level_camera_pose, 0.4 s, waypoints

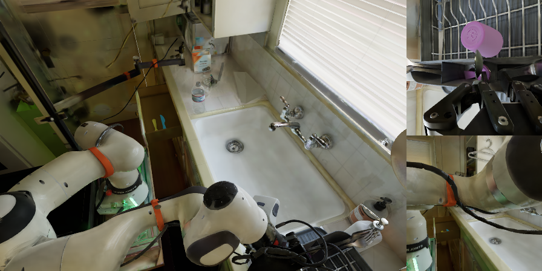R 225 661 138, 57 80 -17, -81 52 -28, 23. Camera 1008, 0 74 67, 100 0 0
R556665285557580483419552472023

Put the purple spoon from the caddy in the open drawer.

R559665284557580480419551472000
